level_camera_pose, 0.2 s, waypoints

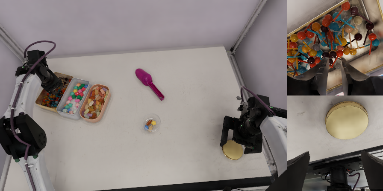R 348 750 154, 0 100 -2, 94 0 -33, 89. L -441 775 443, -24 91 34, 71 -7 70, 22. Camera 826, -2 89 46, 100 2 0
R587688288500600498594500467089 L390694361476591534571493570022

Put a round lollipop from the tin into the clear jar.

R587688288500600498594500467090 L390700360477592532571494570021
